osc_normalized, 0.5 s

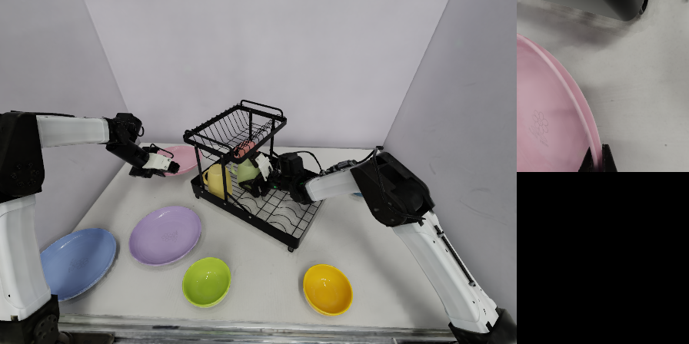R 498 42 53, 47 83 -31, -87 49 -3, 81. L 481 336 78, 34 -32 -88, -89 20 -42, 6. Camera -90 4 591, 76 0 -66, 2 -100 1

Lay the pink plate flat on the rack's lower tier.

[0.000, -0.002, -0.008, 0.007, -0.003, -0.003, 0.17, -0.276, 0.012, 0.209, -0.014, 0.078, 0.089, 1.00]
